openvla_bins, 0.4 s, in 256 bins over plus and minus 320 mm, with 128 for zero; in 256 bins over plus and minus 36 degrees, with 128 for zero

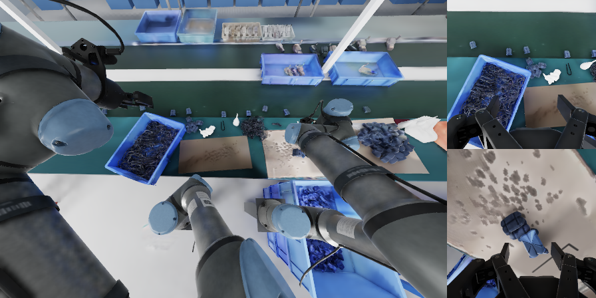R 479 -9 715, 20 45 87, 74 -65 17, 67. L -297 -153 444, 2 -10 100, 100 -2 -2, 87. Camera 759, -2 -37 -93

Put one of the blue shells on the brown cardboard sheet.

122 130 132 114 132 93 197 128 128 128 128 128 128 255
